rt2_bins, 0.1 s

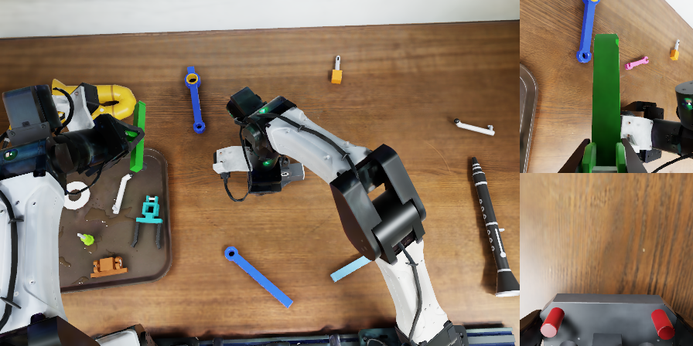R 356 25 16, -4 12 -99, 100 8 -3, 77. L 363 239 222, 54 -47 -70, 19 -74 64, 18. Camera 27 35 890, 36 -1 -93, -4 -100 0

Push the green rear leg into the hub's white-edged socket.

0 131 129 128 128 128 115 79 128 128 128 128 128 128 240
